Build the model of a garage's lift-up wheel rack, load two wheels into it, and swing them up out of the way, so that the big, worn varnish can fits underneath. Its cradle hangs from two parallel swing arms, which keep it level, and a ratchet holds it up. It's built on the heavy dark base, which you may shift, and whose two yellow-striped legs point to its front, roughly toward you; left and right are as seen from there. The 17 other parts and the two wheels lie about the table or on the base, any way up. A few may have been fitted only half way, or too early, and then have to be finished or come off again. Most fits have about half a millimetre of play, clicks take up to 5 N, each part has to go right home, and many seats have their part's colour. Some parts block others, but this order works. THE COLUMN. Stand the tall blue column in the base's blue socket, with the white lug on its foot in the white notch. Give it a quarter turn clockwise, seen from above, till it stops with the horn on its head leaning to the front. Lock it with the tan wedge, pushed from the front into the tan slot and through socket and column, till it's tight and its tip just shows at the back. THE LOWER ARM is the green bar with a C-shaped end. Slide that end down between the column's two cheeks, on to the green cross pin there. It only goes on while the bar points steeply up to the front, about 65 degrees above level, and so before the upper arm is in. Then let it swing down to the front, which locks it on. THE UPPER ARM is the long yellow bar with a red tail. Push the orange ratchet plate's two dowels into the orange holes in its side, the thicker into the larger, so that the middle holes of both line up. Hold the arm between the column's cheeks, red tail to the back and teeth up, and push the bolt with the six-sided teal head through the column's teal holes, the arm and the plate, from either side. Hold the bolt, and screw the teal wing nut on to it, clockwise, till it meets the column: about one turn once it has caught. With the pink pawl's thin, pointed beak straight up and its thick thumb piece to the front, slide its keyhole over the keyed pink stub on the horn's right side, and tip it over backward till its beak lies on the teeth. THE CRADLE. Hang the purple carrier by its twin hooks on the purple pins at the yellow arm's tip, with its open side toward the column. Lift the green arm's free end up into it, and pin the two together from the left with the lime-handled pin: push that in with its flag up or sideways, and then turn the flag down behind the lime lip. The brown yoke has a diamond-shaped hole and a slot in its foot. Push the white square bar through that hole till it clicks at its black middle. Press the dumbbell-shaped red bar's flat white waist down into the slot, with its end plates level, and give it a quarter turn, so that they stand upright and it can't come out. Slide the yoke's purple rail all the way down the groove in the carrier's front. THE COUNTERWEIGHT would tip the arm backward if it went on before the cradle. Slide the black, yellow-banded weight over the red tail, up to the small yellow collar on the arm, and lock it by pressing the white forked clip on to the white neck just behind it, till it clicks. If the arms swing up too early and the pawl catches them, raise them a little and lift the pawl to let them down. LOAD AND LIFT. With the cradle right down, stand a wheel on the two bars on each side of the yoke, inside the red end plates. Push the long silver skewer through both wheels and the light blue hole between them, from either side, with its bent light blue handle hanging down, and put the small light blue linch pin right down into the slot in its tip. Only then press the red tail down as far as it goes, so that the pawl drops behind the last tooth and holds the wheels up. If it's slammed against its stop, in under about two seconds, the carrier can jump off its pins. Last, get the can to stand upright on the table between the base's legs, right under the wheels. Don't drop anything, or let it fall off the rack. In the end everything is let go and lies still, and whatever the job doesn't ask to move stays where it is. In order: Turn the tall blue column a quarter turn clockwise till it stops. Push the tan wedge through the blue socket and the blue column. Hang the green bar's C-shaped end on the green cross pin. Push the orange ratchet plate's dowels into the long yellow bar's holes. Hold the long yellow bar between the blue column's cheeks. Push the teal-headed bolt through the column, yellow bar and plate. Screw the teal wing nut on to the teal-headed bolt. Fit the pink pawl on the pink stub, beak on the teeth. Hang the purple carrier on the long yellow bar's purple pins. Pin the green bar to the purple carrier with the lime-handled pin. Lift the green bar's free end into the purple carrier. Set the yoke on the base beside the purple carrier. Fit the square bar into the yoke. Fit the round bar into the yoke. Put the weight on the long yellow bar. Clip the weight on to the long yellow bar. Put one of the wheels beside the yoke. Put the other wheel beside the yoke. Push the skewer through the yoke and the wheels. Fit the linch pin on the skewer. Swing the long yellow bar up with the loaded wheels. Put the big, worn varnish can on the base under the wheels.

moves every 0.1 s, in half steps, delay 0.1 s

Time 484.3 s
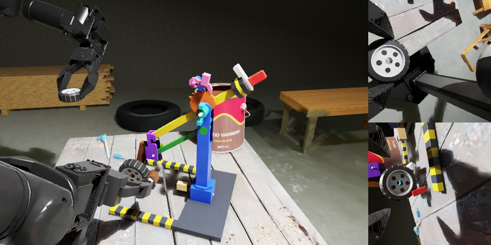C525 R468599387516546587406479528090e439507274 L411574452471573437409500542078e350504508

L520518502506498491490e508498502
L532526503509500486490e514498503
L542532503512502482490e522498503
L554536503515502477490e526498503
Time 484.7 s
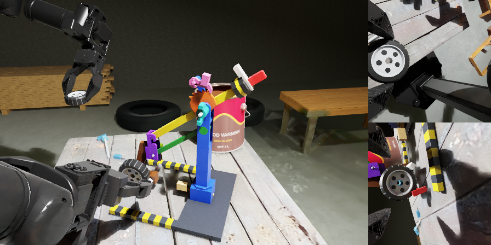C525 R468599387516546587406479528090e439507274 L417577453478578441409505541078e351504508

L565536503516504473490e528496504
L573534503515506468490e532496503
L583534503516508463490e534496503
L590530501517512459490e536494502
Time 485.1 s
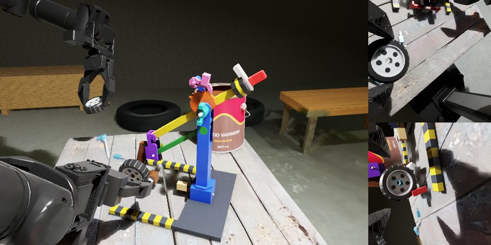C525 R468599387516546587406479528090e439507274 L429584454492586450412518544078e356503509

L595520494515516456490e541494500
L599512488514520454490e543492501
L598504480512524451490e545490499
L596494469511528449490e546488497
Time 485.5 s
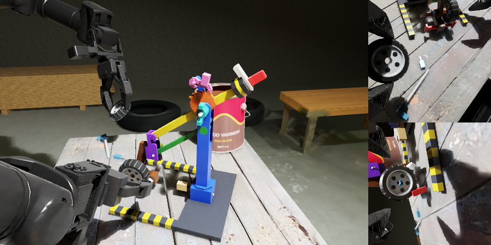C525 R468599387516546587406479528090e439507274 L452588453521590461430542557078e365502509

L591484458511534449490e548486496
L579478445508540451490e548486494
L566472430506544452490e549486492
L549472422504548454490e549486492
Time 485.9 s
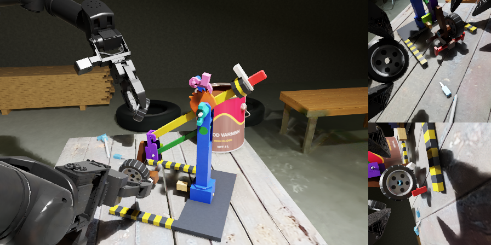C525 R468599387516546587406479528090e439507274 L471584444543580458466558574078e374499508

L532472415503554458490e549484490
L511474410502558462490e550484488
L492478410501562465490e548484486
L471486414502564472490e546484485
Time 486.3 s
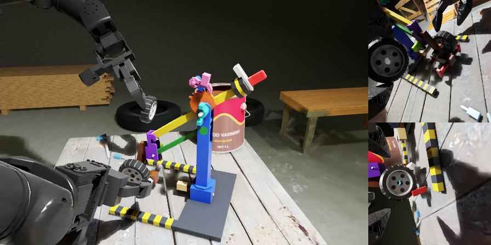C525 R468599387516546587406479528090e439507274 L477577427547566441516560579078e383496506

L457494423503562476490e545482483
L445500433504562480490e541482482
L432506445505562485490e539482482
L425512460508562489490e537484481
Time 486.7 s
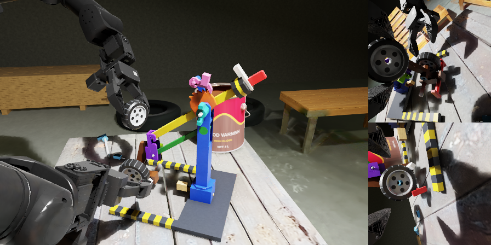C525 R468599387516546587406479528090e439507274 L468575412527560425559552562078e391492503

L423518476509558494490e535484481
L427520489509554498490e533484480
L428520501510552500490e530486482
L434520511512546501490e526486483
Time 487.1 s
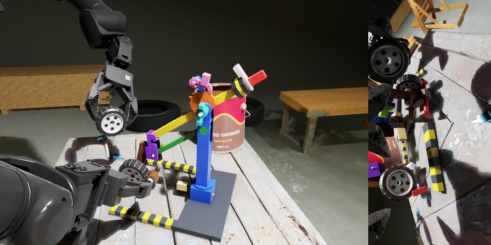C525 R468599387516546587406479528090e439507274 L454577407501563422580546538078e397490500

L441518516512540502490e524488485
L449516520511536504490e521490486
L457516522509530504490e517492487
L469512520507522504490e514492491
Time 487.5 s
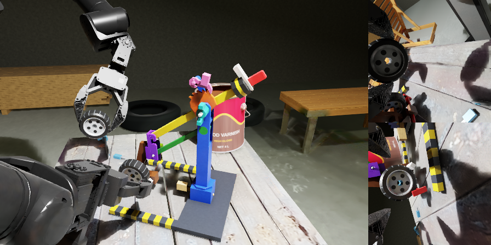C525 R468599387516546587406479528090e439507274 L441581410476569432589544514078e402487497

L476508515505516503490e510494492
L488506510504510501490e507496495
L495504505e503500496
L495502503
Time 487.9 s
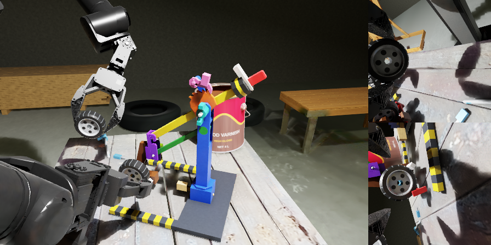C525 R468599387516546587406479528090e439507274 L437582413469571437589545506078e403486496

L496502501
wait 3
L504504501e507500495
L524510501498502500490e519502486
L551520499493504496490e536506475
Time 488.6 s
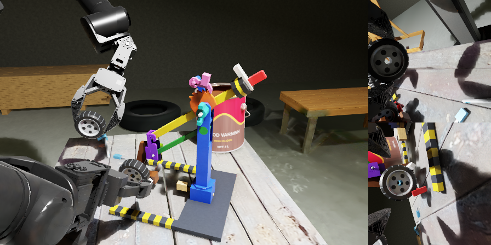C525 R468599387516546587406479528090e439507274 L438582413469571437589544506078e405486495

L570532498491506492490e551512464
L581540503492508488490e559516453
L585542504493514484490e563522446
L583544505494518482490e562528438
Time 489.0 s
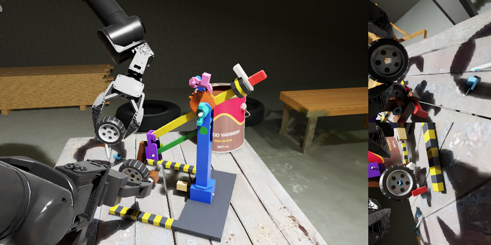C525 R468599387516546587406479528090e439507274 L450586412470569434592539499078e412488489

L575542502496522481490e559532435
L563538501498524481490e550534437
L550528496498526481490e541532443
L534522495499522485490e530526455
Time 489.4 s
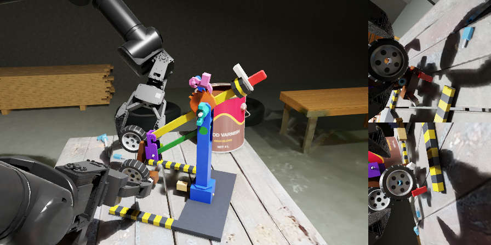C525 R468599387516546587406479528090e439507274 L467593411469570436595524480078e424494476

L519516498500512492490e516516473
L506510499e506508489
L500506502
hold
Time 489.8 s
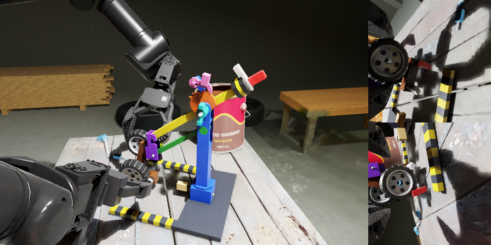C525 R468599387516546587406479528090e439507274 L471595411468571438594519473078e428497470

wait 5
L505510495e506512491
L516532483e514534474
L517538479e514544470
L507522485e508526483
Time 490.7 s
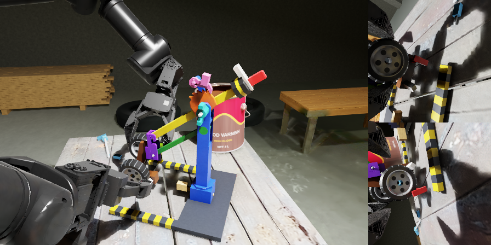C525 R468599387516546587406479528090e439507274 L472599409468572438594519473078e429500468

L504504493
L503498496
L503498496
L502498498
L502498498
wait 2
L502500498
L504504499
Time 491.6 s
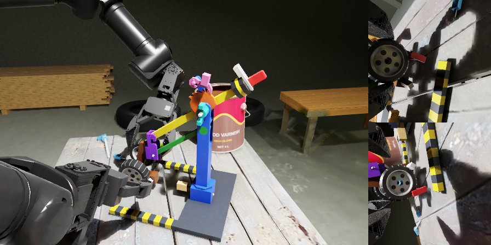C525 R468599387516546587406479528090e439507274 L473601408468571438594519473078e430503466

L504508499
L502506500
L502506498
L504506499
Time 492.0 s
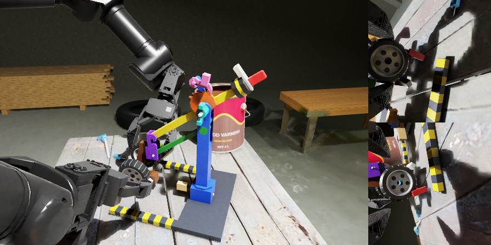C525 R468599387516546587406479528090e439507274 L474602408468571438594519473078e430504466

L502504498
L502504498
L502506498
L500506498
